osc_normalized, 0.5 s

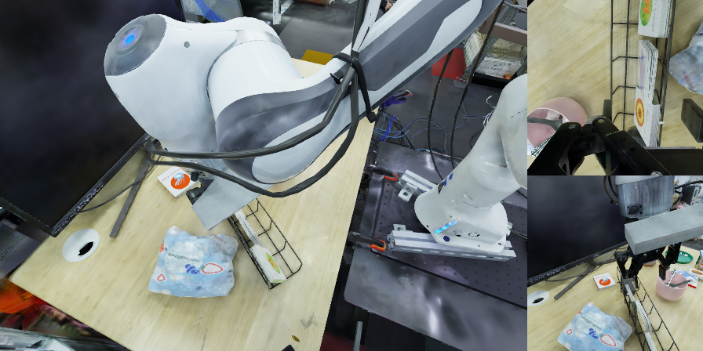R 469 270 232, -13 -18 -97, 54 81 -22, 66. Camera 320 497 684, 23 -53 -82, -92 -39 0

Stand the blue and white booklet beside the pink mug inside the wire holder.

[-0.007, -0.004, 0.007, -0.003, 0.004, 0.003, -0.49]
